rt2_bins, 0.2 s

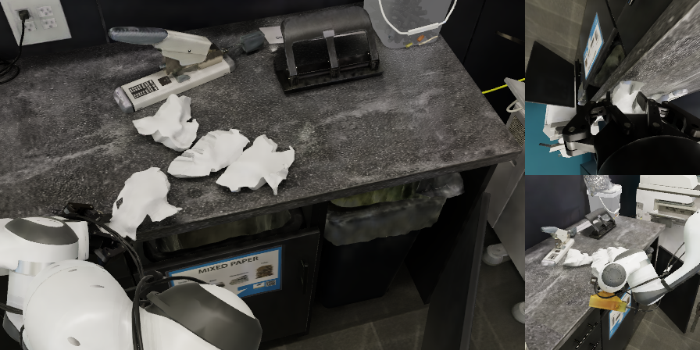R 686 128 55, 26 -67 -70, 96 19 19, 57. Camera -7 204 1036, 53 -31 -79, -51 -86 0

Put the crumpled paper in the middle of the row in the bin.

0 128 128 128 128 128 128 207
